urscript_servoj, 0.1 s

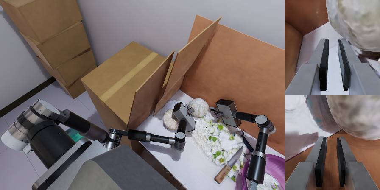R joints 152 -90 -107 -37 54 76 -159, 713 -62 41, 24 65 -72, 13 71 69, 9. L joints -105 -108 151 -77 57 85 -38, 619 71 55, 86 24 -45, -6 -83 -56, 8. Camera 72 -11 882, 44 36 -83, 64 -77 0
servoj([2.6569, -1.5621, -1.8705, -0.6391, 0.9421, 1.3177, -2.7834]) # right
rq_move(226) # right
servoj([-1.8382, -1.8814, 2.6377, -1.3500, 0.9893, 1.4816, -0.6548]) # left
rq_move(229) # left

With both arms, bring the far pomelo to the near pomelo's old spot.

servoj([2.6553, -1.5763, -1.8733, -0.6373, 0.9330, 1.3117, -2.7779]) # right
servoj([-1.8487, -1.8956, 2.6326, -1.3194, 0.9857, 1.4695, -0.6658]) # left
rq_move(228) # left
